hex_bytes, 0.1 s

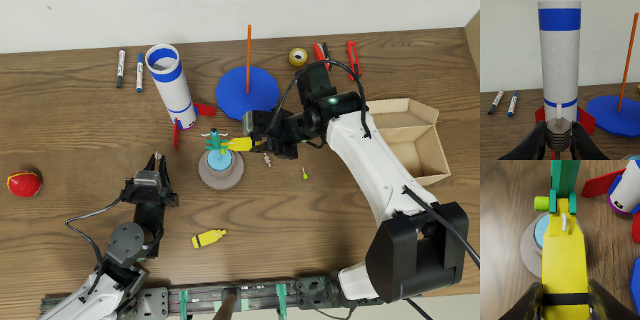R 30 650 278, -71 70 3, -5 -10 99, 29. L -176 624 224, 7 -2 100, 100 3 -7, 14. Camera 835, 0 94 34, 100 0 0

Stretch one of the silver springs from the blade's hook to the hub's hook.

800800800800800800D0D80687A7F68138097FCFFF
